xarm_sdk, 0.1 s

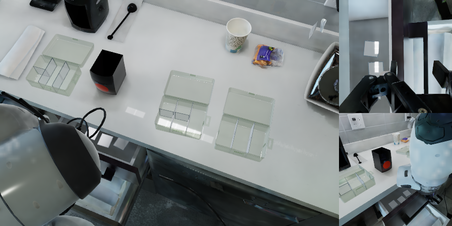R 302 163 -25, 13 -40 -91, -93 28 -26, 53. Camera -1 -151 962, 45 4 -89, 9 -100 0
arm.set_servo_cartesian([302.5, 163.2, -24.6, -164.2, -19.8, -112.1])
arm.set_gripper_position(536)

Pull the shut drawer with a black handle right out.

arm.set_servo_cartesian([328.7, 146.8, -13.5, -175.6, -19.7, -107.3])
arm.set_gripper_position(532)
